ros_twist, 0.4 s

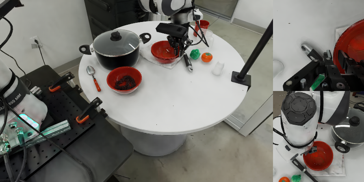R 685 -139 76, -1 -13 -99, -1 99 -13, 21. Camera 60 -468 576, 46 47 -75, 69 -72 -3

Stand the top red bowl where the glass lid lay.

twist: {linear: {x: 0.000, y: 0.001, z: -0.001}, angular: {x: 0.00, y: 0.00, z: 0.00}}
gripper: {position: 0.021}
